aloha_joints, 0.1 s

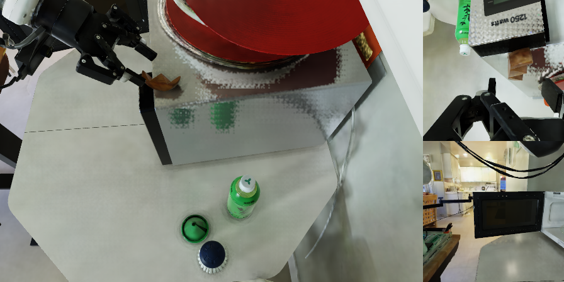R joints -42 18 25 -110 -81 177 73, 738 -160 353, 76 -22 -62, 27 96 -1, 54. Camera 846 -511 743, 1 45 -89, 100 -3 0
[-0.728, 0.314, 0.429, -1.923, -1.415, 3.089, 1.274, 0.64]

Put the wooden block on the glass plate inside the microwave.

[-0.681, 0.395, 0.395, -1.835, -1.538, 3.079, 1.385, 0.64]
